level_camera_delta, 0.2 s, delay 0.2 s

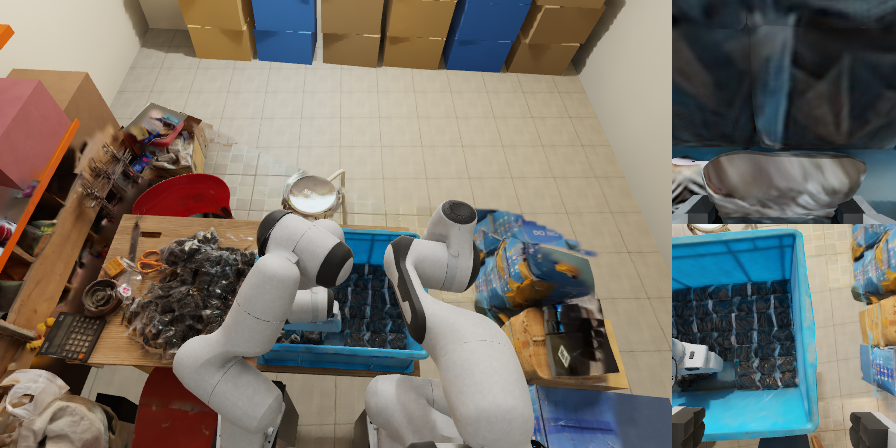R 253 903 422, -2 100 0, 99 2 -16, 78. L -50 1339 380, -3 87 -49, 100 1 -5, 57. Camera 1382, 2 85 53, 100 -3 0

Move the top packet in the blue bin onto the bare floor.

L502509502499500500493
